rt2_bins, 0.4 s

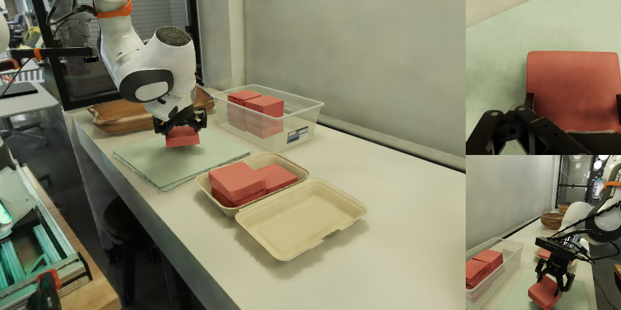R 462 52 54, 24 46 -85, 88 -48 -2, 78. Camera 25 -689 409, 58 68 -45, 75 -66 -5

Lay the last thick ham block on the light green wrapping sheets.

0 127 126 118 128 128 128 147
